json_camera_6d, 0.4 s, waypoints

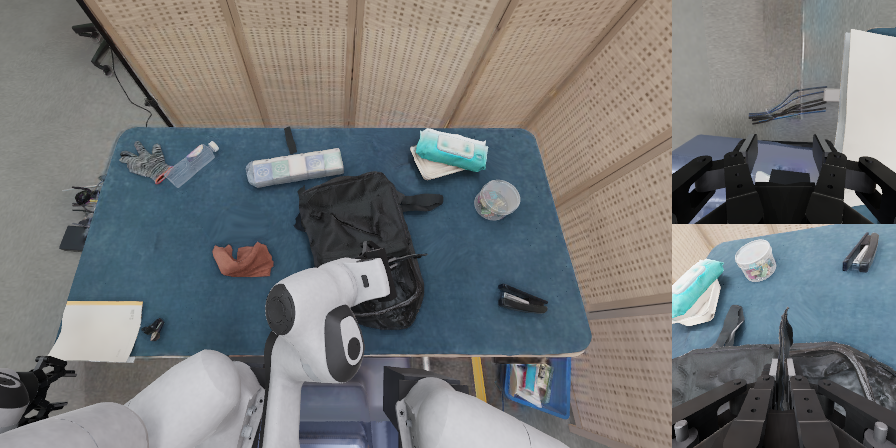R 121 90 691, 62 -10 78, 24 97 -6, 6. L -625 379 694, -1 43 90, 0 -90 43, 50. Camera 851, 0 -36 -93
{"right": {"position": [0.121, 0.090, 0.691], "rotation": [0.746, -0.228, -0.626, 0.243, 0.968, -0.063], "gripper": 0.006}, "left": {"position": [-0.625, 0.379, 0.694], "rotation": [-1.000, -0.003, -0.007, 0.000, -0.903, 0.430], "gripper": 0.050}}

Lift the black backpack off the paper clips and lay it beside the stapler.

{"right": {"position": [0.119, 0.095, 0.693], "rotation": [0.758, -0.224, -0.612, 0.235, 0.970, -0.065], "gripper": 0.000}, "left": {"position": [-0.625, 0.379, 0.694], "rotation": [-1.000, -0.003, -0.006, 0.000, -0.902, 0.431], "gripper": 0.050}}
